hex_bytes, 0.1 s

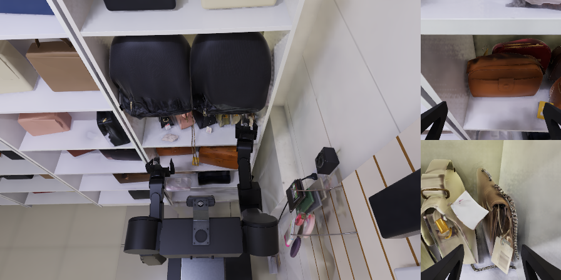R 163 999 702, 16 14 98, 99 -7 -15, 60. L -290 1183 577, -3 34 94, 100 1 3, 99. Camera 1446, -2 86 51, 100 2 0

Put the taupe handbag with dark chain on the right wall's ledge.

81C81989180080080065F800800800800800800028
